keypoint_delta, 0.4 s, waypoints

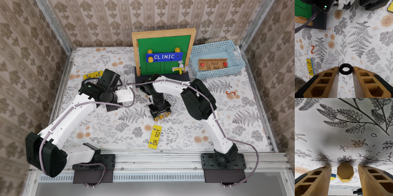R 47 937 414, 13 94 -32, 92 0 38, 44. L -158 776 428, 18 91 36, 21 33 -92, 23. Camera 950, -3 87 49, 100 3 0

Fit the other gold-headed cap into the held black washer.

R500484496539502521457502487 L497498497501492521510507480
